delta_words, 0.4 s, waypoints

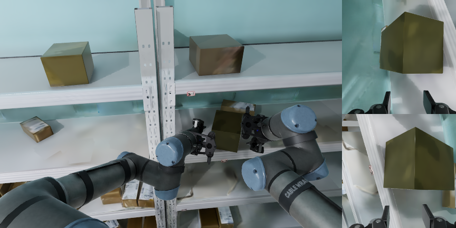R 299 561 673, -9 75 66, 17 -64 75, 48. L 119 565 709, 44 41 80, -8 90 -42, 47. Camera 696, -1 55 83, 100 2 0

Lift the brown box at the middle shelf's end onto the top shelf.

R left 3 down 34 away 1 cw 3 tipright 1 close 1 L right 3 down 35 away 7 tipaway 3 cw 3 close 1
